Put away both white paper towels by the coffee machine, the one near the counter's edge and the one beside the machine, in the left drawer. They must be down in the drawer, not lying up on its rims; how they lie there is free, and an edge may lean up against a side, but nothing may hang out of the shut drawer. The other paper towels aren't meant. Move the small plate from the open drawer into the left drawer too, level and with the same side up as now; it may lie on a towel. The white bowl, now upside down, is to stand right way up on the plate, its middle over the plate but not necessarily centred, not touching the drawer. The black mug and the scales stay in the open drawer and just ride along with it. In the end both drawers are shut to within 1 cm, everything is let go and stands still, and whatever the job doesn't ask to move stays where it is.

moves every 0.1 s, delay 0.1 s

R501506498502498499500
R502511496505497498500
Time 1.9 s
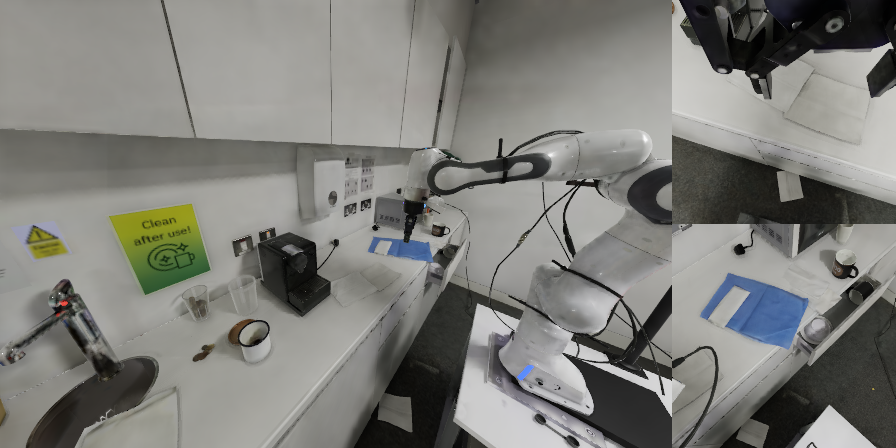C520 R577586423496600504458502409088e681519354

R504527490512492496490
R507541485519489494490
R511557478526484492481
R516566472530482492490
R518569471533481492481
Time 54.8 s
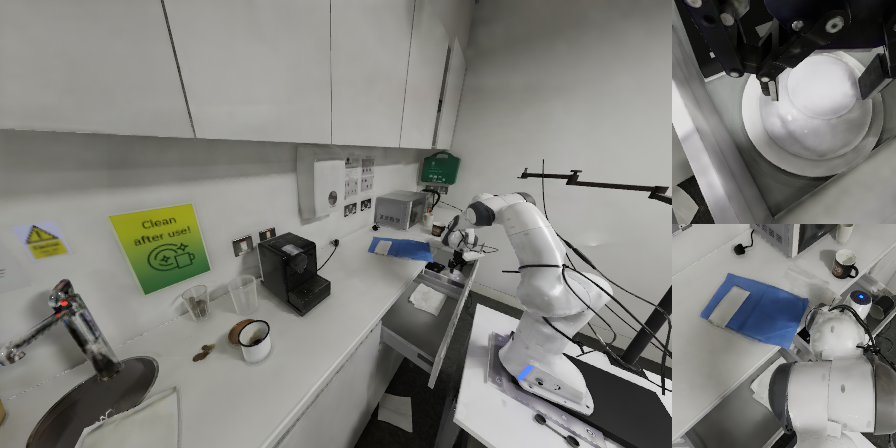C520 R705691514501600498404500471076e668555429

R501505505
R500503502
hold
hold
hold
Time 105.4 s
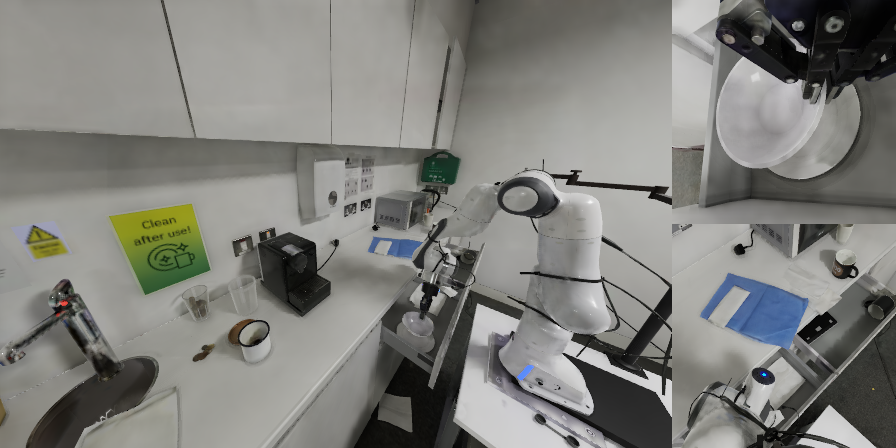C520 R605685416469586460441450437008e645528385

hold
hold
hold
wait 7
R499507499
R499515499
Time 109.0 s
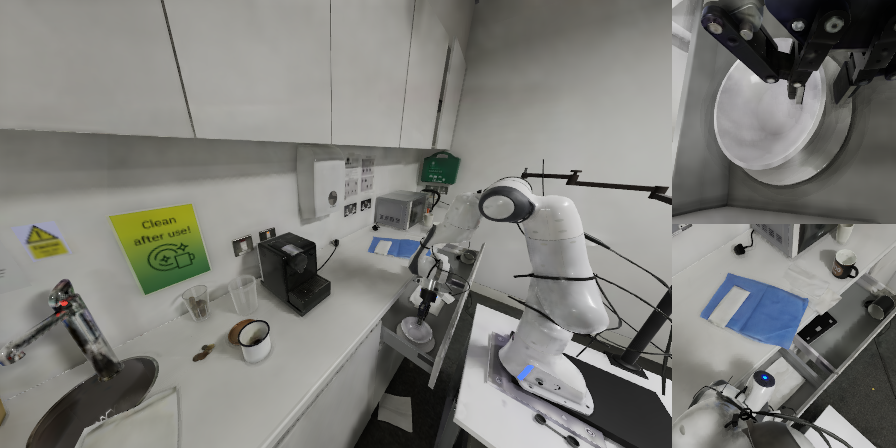C520 R605695416469587461441450436033e636534391

R512448511
R512437505497501502500
R511431499497501502500
R510430495497502503500
R508442491497502502500
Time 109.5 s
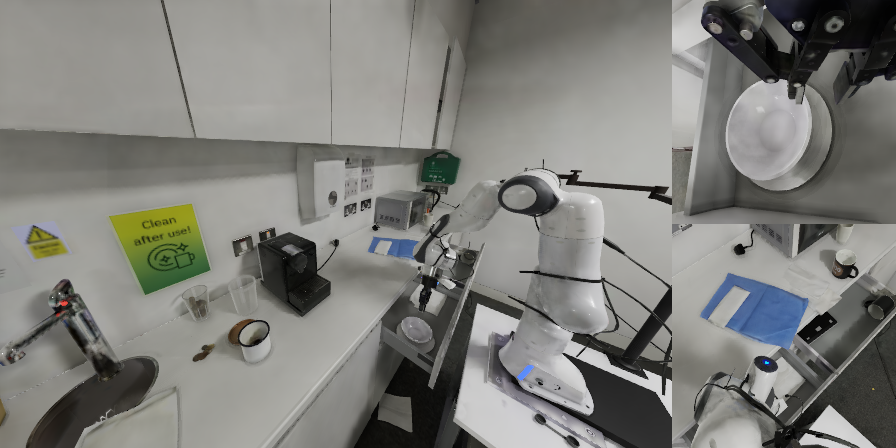C520 R608680425471588463441452435033e649526386

R508455488496501502500
R507472486496501501500
R508484486496500500500
R508491487496500500500
R507494488496500499500
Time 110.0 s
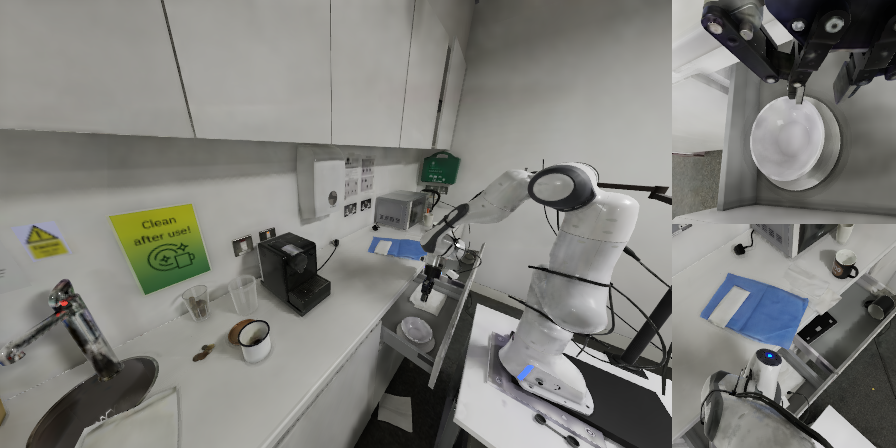C520 R609668425468587463441451435033e661521379

R507494489496500500500
R506493490497500500500
R505493492
R503494495
R501496496
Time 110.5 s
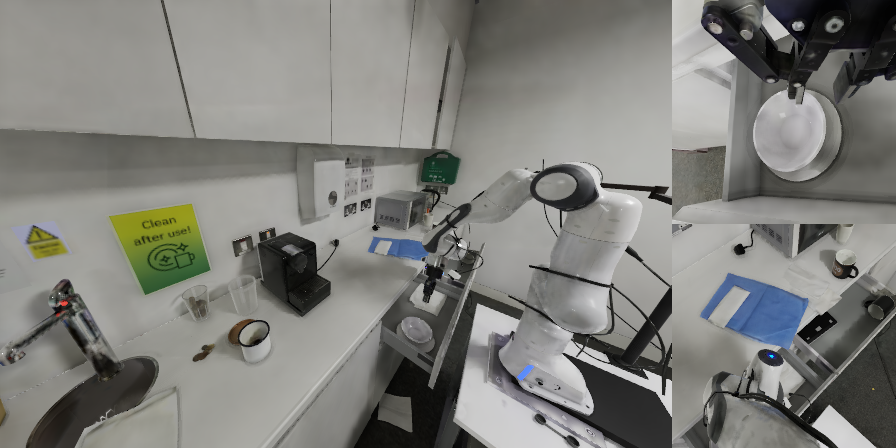C520 R610667423469586461441450436033e663521378

R499498498
hold
hold
R499502501
R499502501
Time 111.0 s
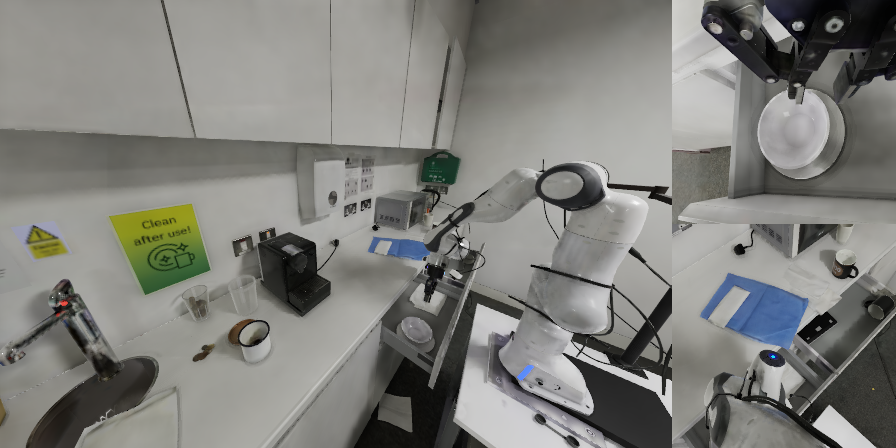C520 R611666422468586461441449437033e665520377

R500502501
R500502501
R500502502
R500502502
R500502502
R506500505501500499500
R511499507502501499500
R527494515506501499512
R540488521510502499512
R557481528514503499524
R567474530517504500515
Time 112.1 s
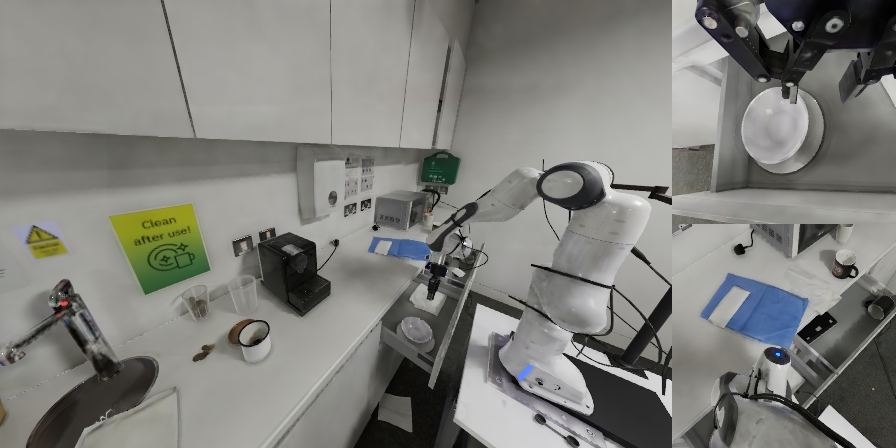C520 R619666427472589465440455434045e668520375

R573470531519504502527
R574469530520504503520
R573473529520504503525
R573477528520503502517
R574483527519502501515
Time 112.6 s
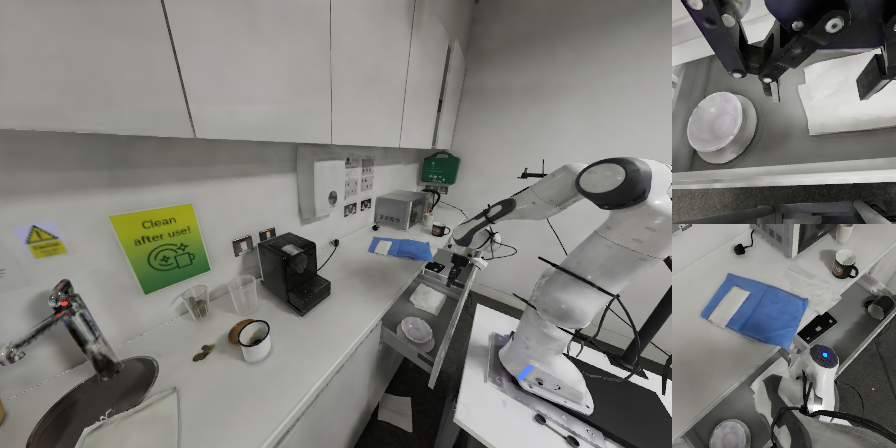C520 R645659440473595483436469430073e685519364

R576488528519501501509
R578494527518500500500
R580499527518500500500
R582503526517499499500
R583506527516499498500
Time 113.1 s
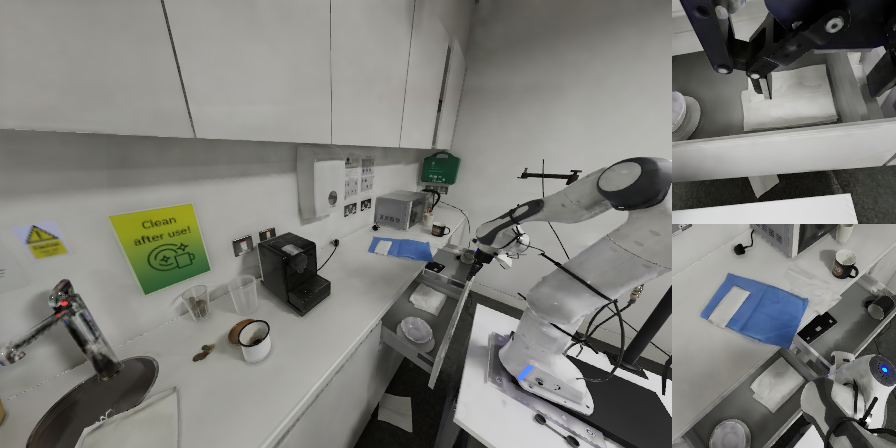C520 R678655451472596507432486428087e693521355

R575516526514499497500
R566525527512499497500
R547539526508499496500
R536549525505498494500
R527551524503498492500e521516569
